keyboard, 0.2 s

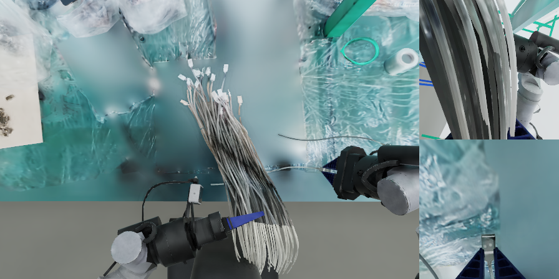R 283 824 -44, -16 99 3, -20 0 -98, 11. L 92 696 -133, 93 3 36, -7 -96 28, 27. Camera 851, -2 100 4, 100 2 0

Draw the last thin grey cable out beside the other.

R> d21 w1 x11 L> x27
